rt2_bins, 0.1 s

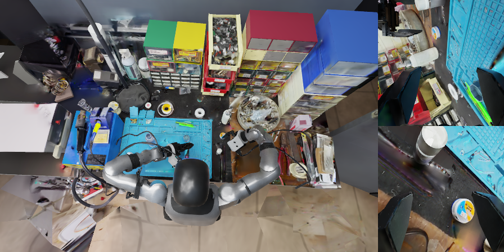R 262 -159 42, -9 60 -79, 74 58 35, 59. L 225 28 74, 37 -80 -47, -2 50 -86, 57. Camera -30 11 1007, 36 2 -93, 5 -100 0

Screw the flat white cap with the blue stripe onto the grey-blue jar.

0 130 128 129 119 124 139 67 129 130 126 112 153 141 74
